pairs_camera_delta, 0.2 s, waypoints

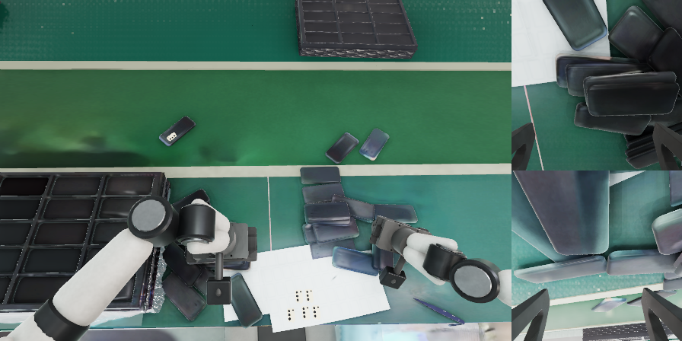R 334 148 693, 9 -6 99, -96 -28 7, 70. L -67 174 600, -2 47 88, -100 1 -2, 90. Camera 754, 2 -45 -89

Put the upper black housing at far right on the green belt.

R: position x=+1 y=+28 z=-11 rotation rx=-0.5 ry=-0.3 rz=-0.8 grip=+1 | L: grip=-1
